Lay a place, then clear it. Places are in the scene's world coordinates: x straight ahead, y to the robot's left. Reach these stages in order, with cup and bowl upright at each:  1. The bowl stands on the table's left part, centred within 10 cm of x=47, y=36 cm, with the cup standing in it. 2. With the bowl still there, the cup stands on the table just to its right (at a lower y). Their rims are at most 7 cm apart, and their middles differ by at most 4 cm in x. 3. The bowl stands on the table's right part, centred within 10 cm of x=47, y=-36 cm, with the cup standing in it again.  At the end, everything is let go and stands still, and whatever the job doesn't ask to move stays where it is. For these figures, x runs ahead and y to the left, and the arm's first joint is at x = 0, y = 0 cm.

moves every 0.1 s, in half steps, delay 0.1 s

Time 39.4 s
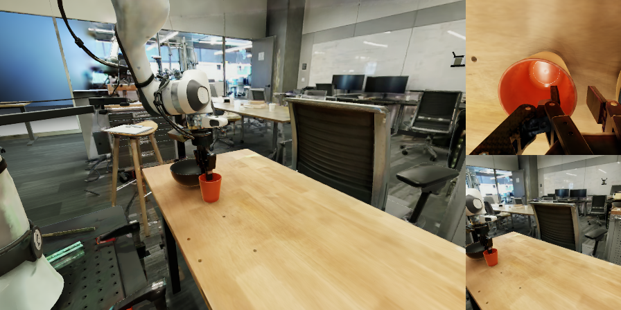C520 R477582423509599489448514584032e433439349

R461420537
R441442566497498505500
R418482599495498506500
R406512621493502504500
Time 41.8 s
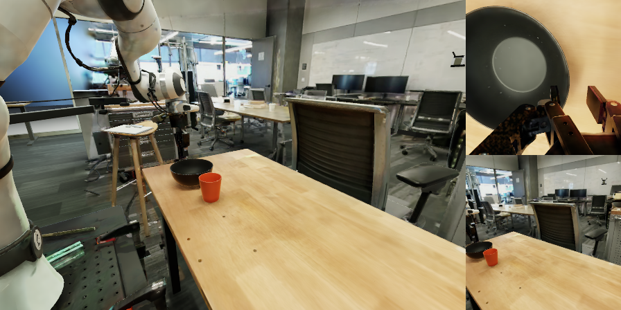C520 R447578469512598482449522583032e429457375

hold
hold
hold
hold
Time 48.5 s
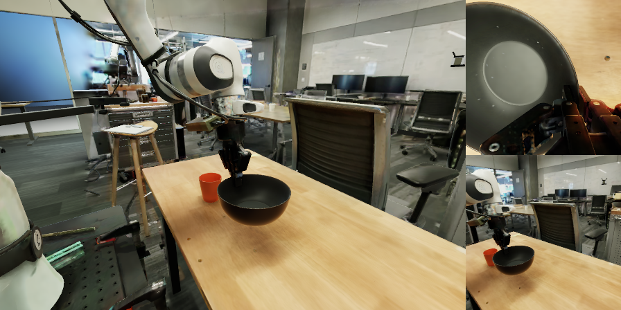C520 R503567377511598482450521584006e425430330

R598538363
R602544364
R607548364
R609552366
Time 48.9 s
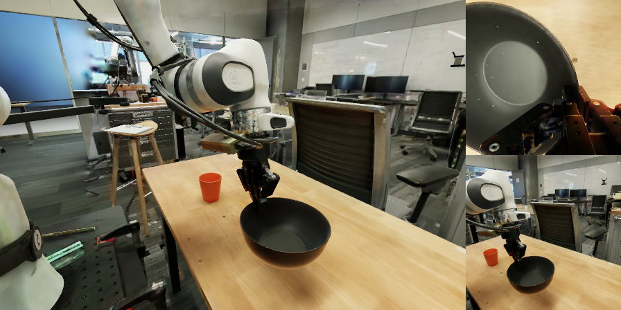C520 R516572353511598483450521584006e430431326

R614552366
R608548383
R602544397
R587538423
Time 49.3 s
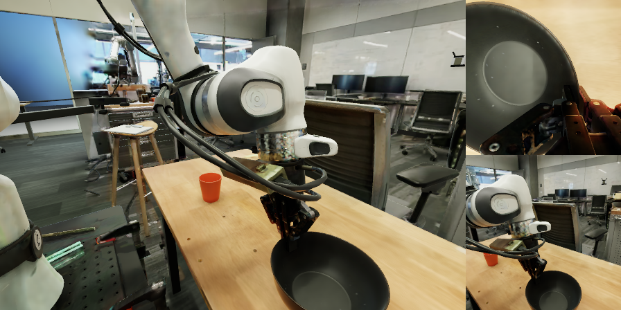C520 R528578332511598483450521584006e439434324

R577532443
R558524470
R545518490
R534512502
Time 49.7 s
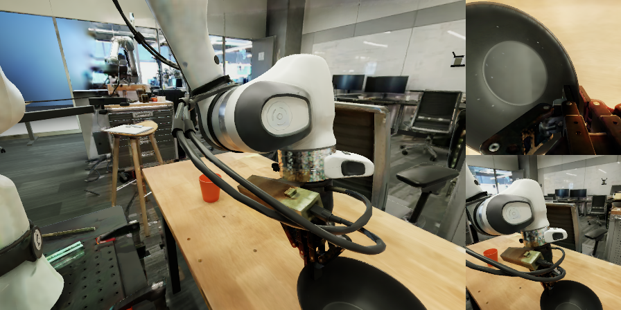C520 R535581322511598481449522583006e445437322

R529510506
R527508506
R527508506
R523508506
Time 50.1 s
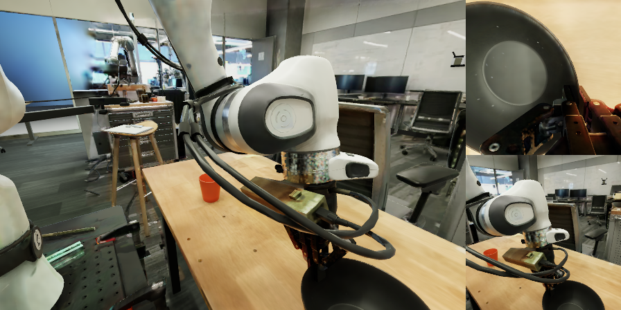C520 R536581322512598482449522583006e446438322

R516508505
R508506504
R503504503
hold
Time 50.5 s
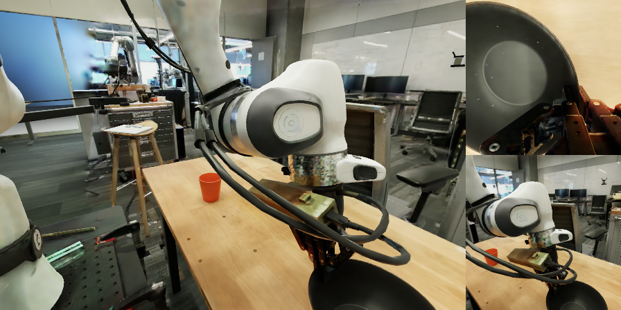C520 R539583322512598482448521583006e449439323

hold
R497496499
R497496499
R497496499
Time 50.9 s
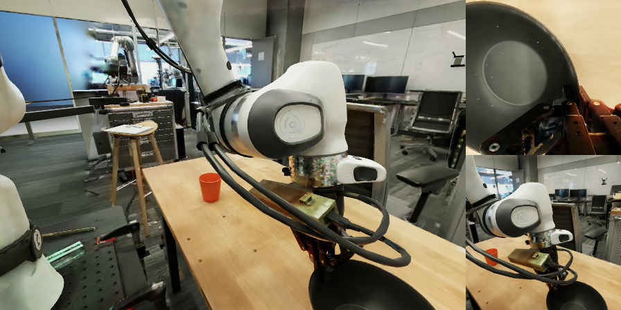C520 R539583322511598483448521583006e449439323

R496496499
R496496499
R496496501
R496496501
R496512499
R494530500
R493536498
R493540498
R497532497
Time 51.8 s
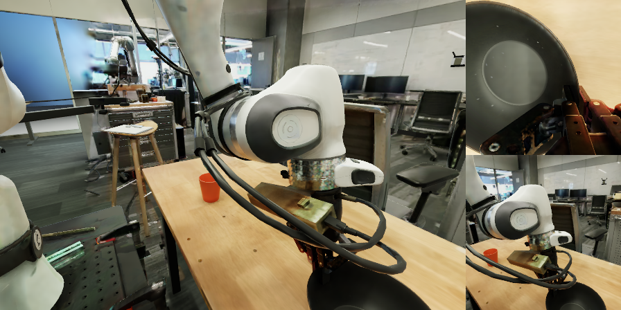C520 R538585323512598483448520583006e450440323

R499524496
R500516494
R502510493
R502510493
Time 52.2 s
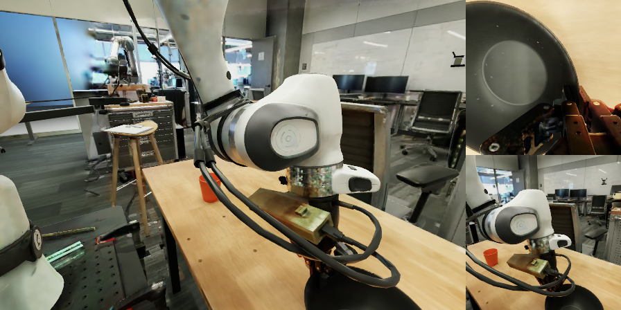C520 R538587323511598484447520583006e451441323

R502510493
R503508495
R503508495
R503504497
hold
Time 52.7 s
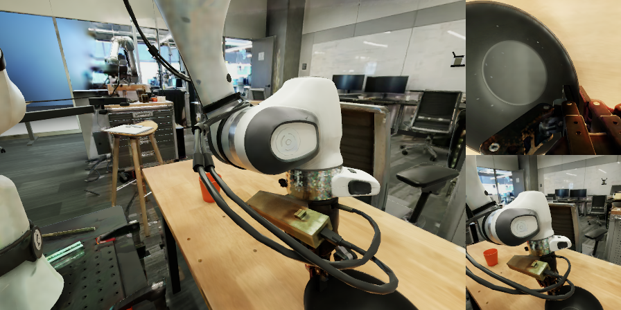C520 R538588322511598483448520583006e452441323

hold
hold
hold
hold
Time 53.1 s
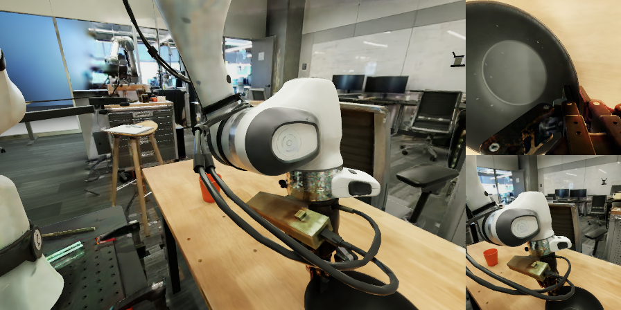C520 R538588322512598483448521583006e452441324

hold
hold
hold
hold
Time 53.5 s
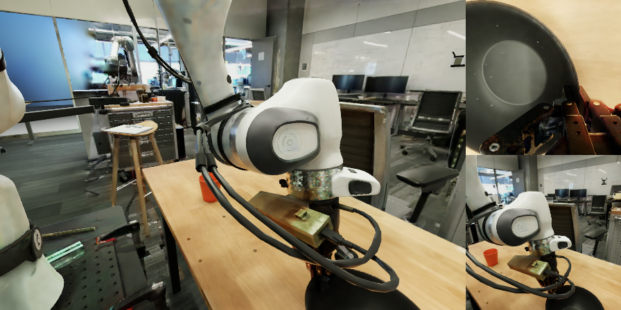C520 R538588322512598483448521583006e452442324

R497500499498500501527
R497500499500500500527
R497500499501500502525
R497500499501500502516
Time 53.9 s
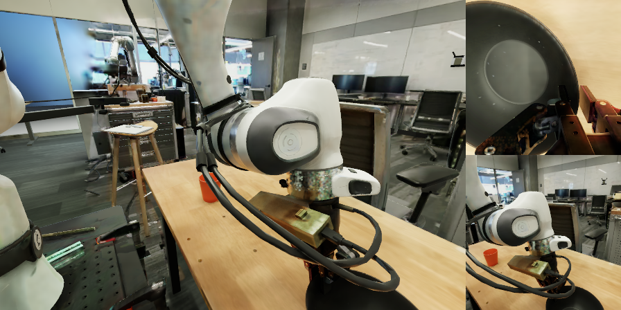C520 R538588322512598482448521583020e452442324

R497500499501500502507
hold
hold
hold
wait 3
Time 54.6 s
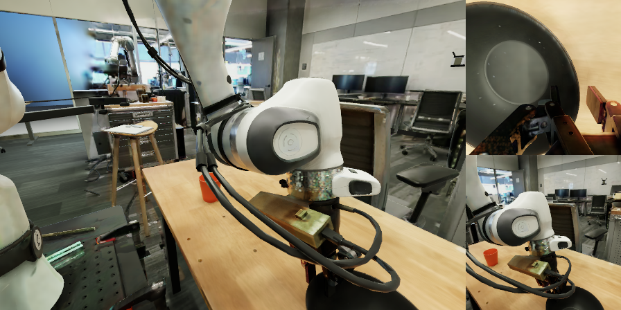C520 R538588322512598482448521583032e452442324

hold
R499500504
R499500504
R498478507
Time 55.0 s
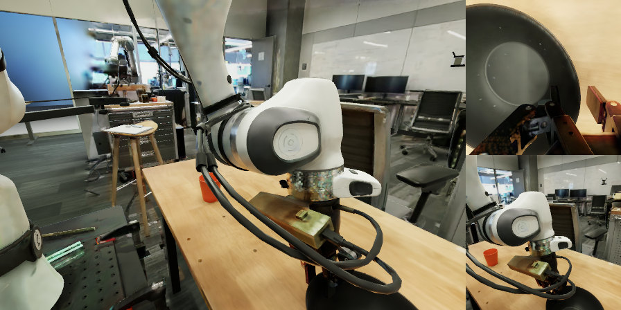C520 R538588322511598482448521583032e452441324

R498456507
R494426508
R490402509
R471400534
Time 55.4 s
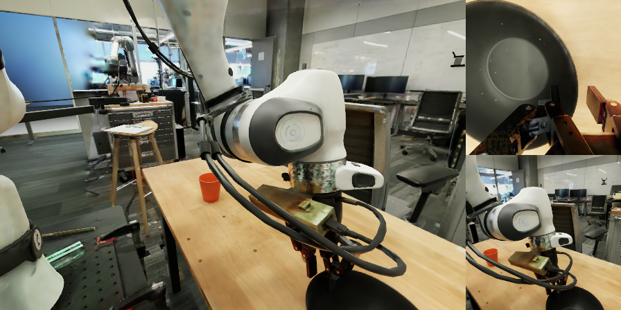C520 R539584323511598482448521583032e450440323

R451410559
R425442595
R403470618
R391488634503504501500
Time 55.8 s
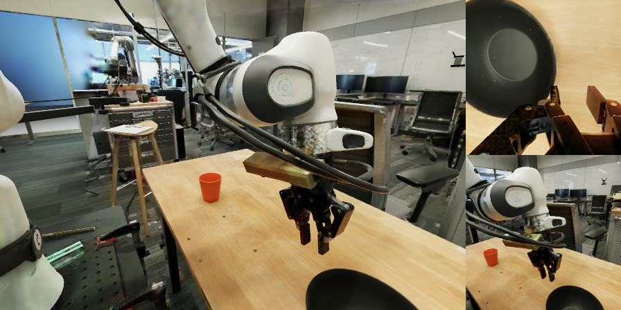C520 R535573332511598483447520582032e440435323

R388496637
R391496634
R393494634502504499500
R394492631503504497500
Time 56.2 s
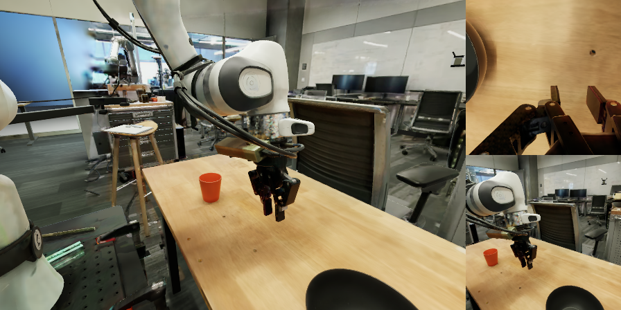C520 R520573355509598484446518582032e434433327

R396492631504506499500
R395492629504506499500
R398494630502506499500
R400494629502506499500
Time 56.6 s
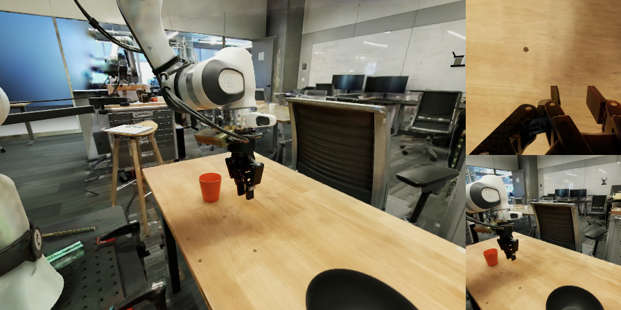C520 R504573380509599486446516582032e430432332

R405494632502506499500
R414496627502506499500
R421500625502506499500
R430506614502506499500
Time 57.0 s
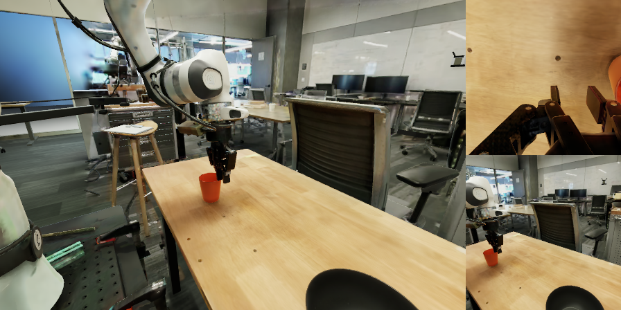C520 R490572398509599487445515582032e427432336

R437510607500506500500
R447512594501506502500
R453512586501506502500
R464510572500508500500
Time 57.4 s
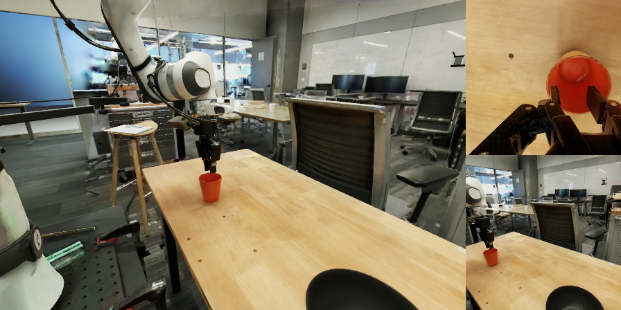C520 R480572414508599489445514582032e427434341

R469510562500508500500
R479508542498506501500
R490508522
R499508509
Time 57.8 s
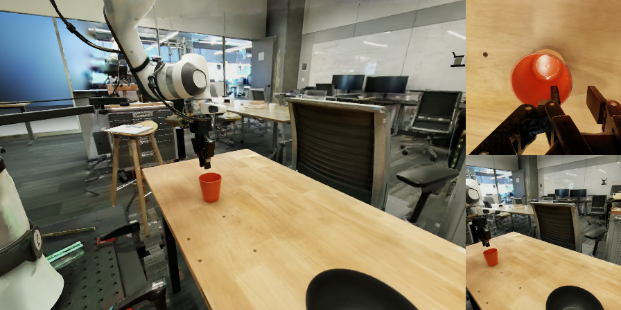C520 R475572423507599489446513583032e429435345

R501508504499506498500
R501506502499506498500
R501506502
R501504502
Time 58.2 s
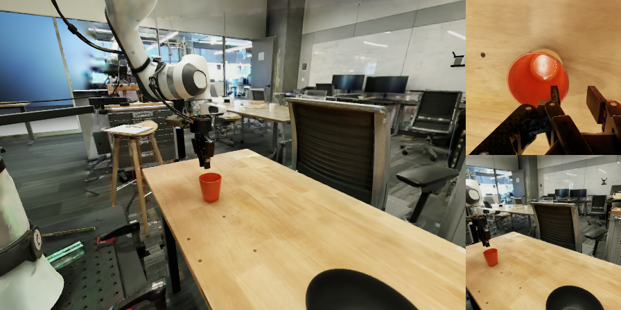C520 R475573424507599489447513583032e429436345

hold
hold
R504500499
R506500498
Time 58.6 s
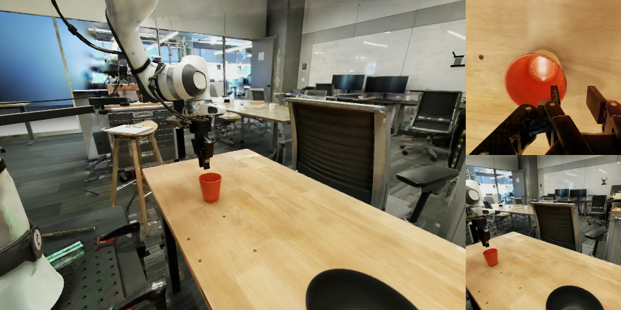C520 R474573424507599489448513584032e429436346

R504500499
hold
R503518497
R505534494
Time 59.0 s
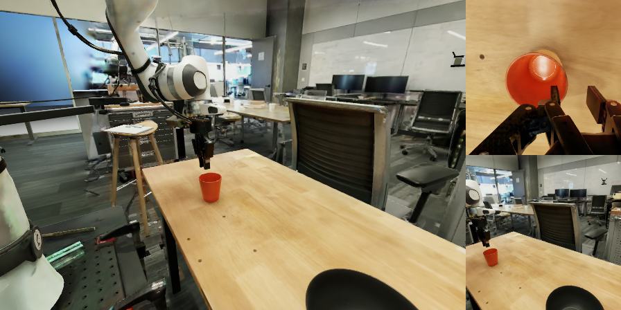C520 R475573424507599488448514584032e429436346

R506550492
R507560496
R506556498
R504546501
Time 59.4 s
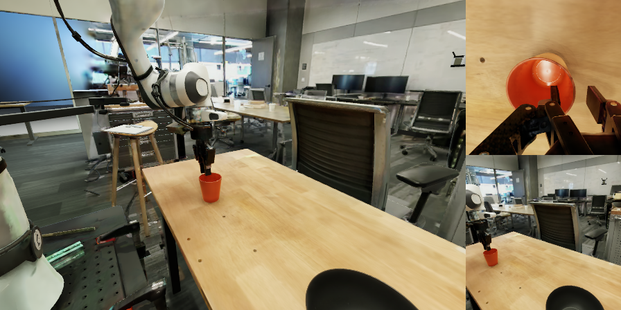C520 R476579422507599486448515584032e432438348

R501528504
R500512506
R500504508
R500500508
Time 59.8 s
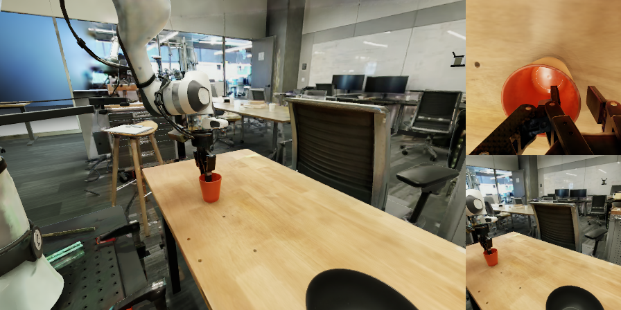C520 R476584421507599486448515584032e434440350

R502500508
R502500508
R501500504
hold
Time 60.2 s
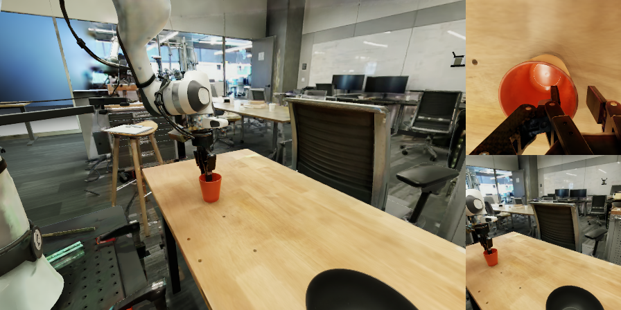C520 R476584422507599488448514584032e434440350

hold
R497502497
R496502495
R499500496
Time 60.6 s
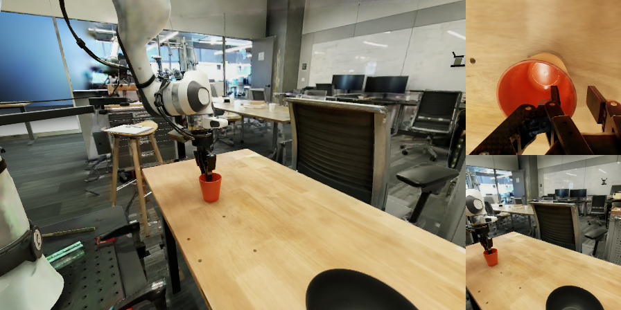C520 R476584423508599488448514584032e434440350

hold
hold
hold
R500498500500500500468
R500498500500500500468
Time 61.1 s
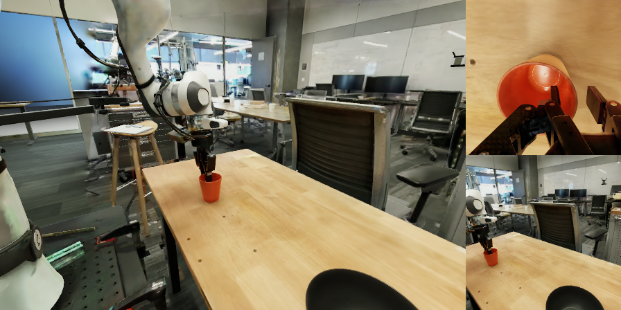C520 R476584422508599488448514584031e434440350

R500498500500500500471
R500498500500500500480
R500498500500500500490
R500498500500500500493
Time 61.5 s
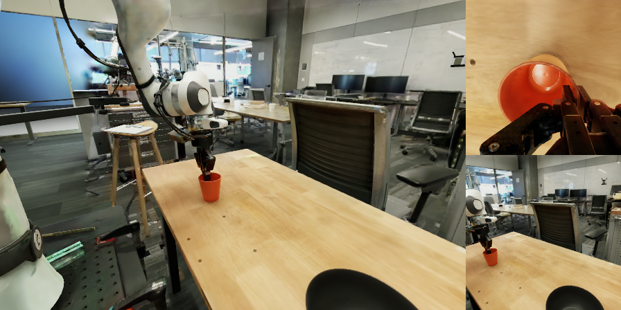C520 R476584422508599488448514584007e434440350

R500498500500500500493
R500498500500500500494
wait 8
R501474497
R503450495
R507420483
R509398468
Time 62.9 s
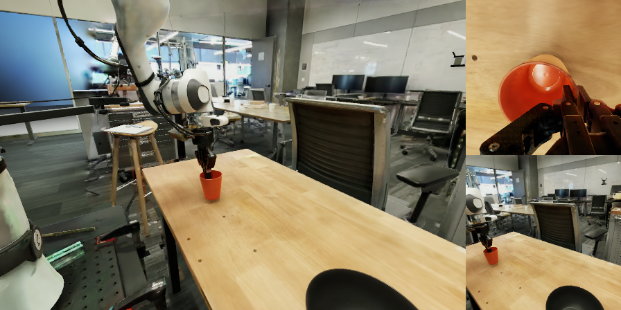C520 R477581423509599489448514584007e433439348

R522392435
R534392406
R551420373497498505494
R562444355497498505494
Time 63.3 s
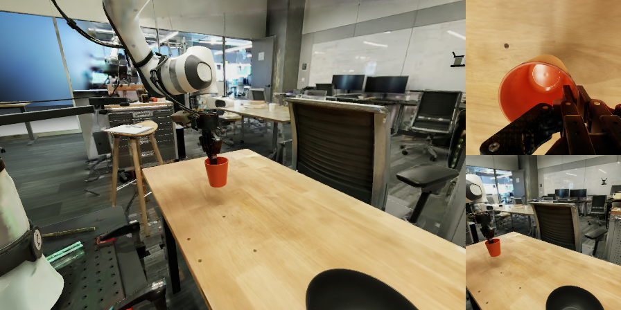C520 R484566416510599489449514585007e426433340

R567474343498498507494
R567492343498498507494
R568500349500498506494
R571502359504498505494
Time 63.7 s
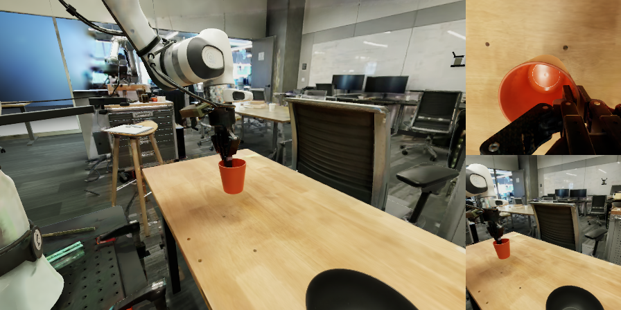C520 R497561392509599487449516584007e421429331

R574504362506496505494
R577502363505496503494
R578502365505496503494
R580502366
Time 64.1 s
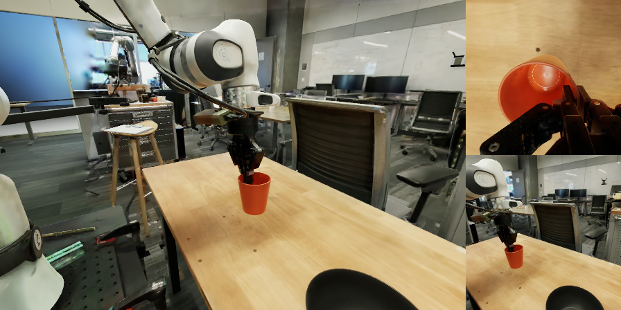C520 R510561369508599487449516585006e422429326

R583504368
R585506369
R591508369
R598512371
